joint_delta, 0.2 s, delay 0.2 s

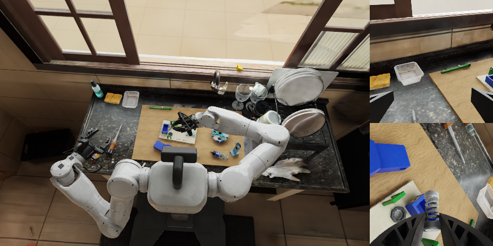R joints 0 -41 -16 -113 19 -4 31, 366 53 136, 5 77 -64, 59 49 64, 15. L joints 121 -77 -165 -123 -21 32 -83, 256 412 215, 88 -38 -28, -39 -92 -1, 90. Camera -178 -25 1209, 47 2 -88, 6 -100 1

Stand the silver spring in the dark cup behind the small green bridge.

R524492493491358424483485
